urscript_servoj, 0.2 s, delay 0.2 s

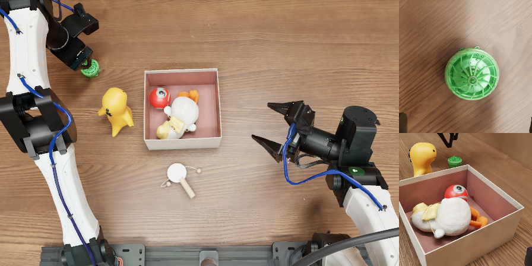R joints -3 63 27 4 -59 -32, 281 -119 195, 48 83 -27, 87 -48 6, 77. L joints 13 145 141 -81 7 52, 503 339 92, 12 -11 -99, -64 -77 1, 76. Camera 29 33 895, 31 -1 -95, -1 -100 1
servoj([-0.0447, 1.1002, 0.4656, 0.0644, -1.0314, -0.5569]) # right
rq_move(44) # right
servoj([0.2186, 2.5293, 2.4682, -1.4062, 0.1291, 0.9018]) # left
rq_move(46) # left

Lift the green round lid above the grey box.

rq_move(43) # right
servoj([0.2091, 2.5336, 2.3174, -1.2626, 0.1187, 0.8928]) # left
rq_move(43) # left
